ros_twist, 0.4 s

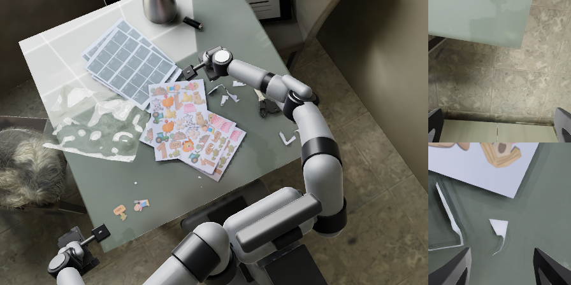R 563 -142 51, 1 0 -100, 100 0 1, 49. L 189 502 108, -1 1 -100, -99 -15 0, 87. Camera 33 128 1391, 21 -11 -97, -46 -89 0

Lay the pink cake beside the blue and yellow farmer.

right_twist: {linear: {x: 0.000, y: 0.000, z: 0.000}, angular: {x: 0.00, y: 0.00, z: 0.00}}
right_gripper: {position: 0.050}
left_twist: {linear: {x: 0.001, y: -0.002, z: 0.000}, angular: {x: 0.00, y: 0.00, z: 0.00}}
left_gripper: {position: 0.088}
